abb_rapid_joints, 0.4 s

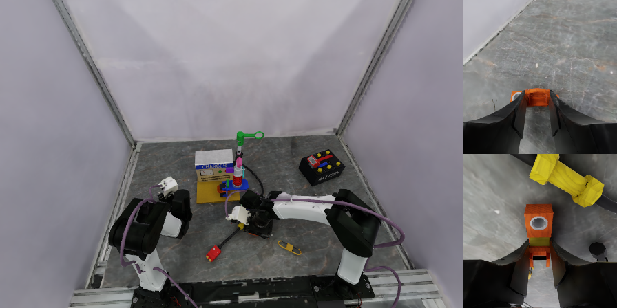R joints 50 105 63 -39 -2 -24, 207 -63 16, 5 16 -99, 96 -27 1, 28. L joints -14 102 25 54 -50 -12, 370 343 48, 76 59 -27, 59 -80 -11, 33. Camera -123 67 893, 65 -2 -76, -5 -100 -2
T_ROB_R: MoveAbsJ [49.9,105.1,63.0,-39.1,-2.5,-23.7], vmax, fine, tool0;
T_ROB_R: g_MoveTo 28.1;
T_ROB_L: MoveAbsJ [-14.0,102.4,24.5,54.1,-49.8,-11.9], vmax, fine, tool0;
T_ROB_L: g_MoveTo 33.5;

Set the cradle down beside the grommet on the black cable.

T_ROB_R: MoveAbsJ [50.2,106.0,63.6,-39.7,-2.3,-23.7], vmax, fine, tool0;
T_ROB_R: g_MoveTo 0.0;
T_ROB_L: MoveAbsJ [-14.7,110.0,23.2,69.6,-53.3,-14.5], vmax, fine, tool0;
T_ROB_L: g_MoveTo 0.0;
